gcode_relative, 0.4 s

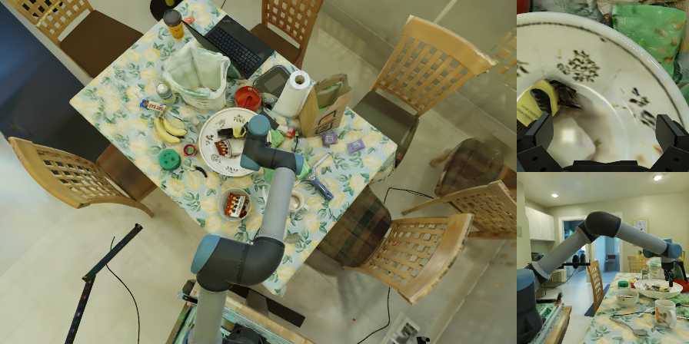R 791 322 109, 16 12 -98, -27 -95 -16, 85. Camera 373 115 1387, 22 10 -97, 43 -90 0

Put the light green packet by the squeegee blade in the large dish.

G91 G1 X-13.6 Y-113.1 Z-12.6 A-3.6 B-5.3 C31.8 S85.0
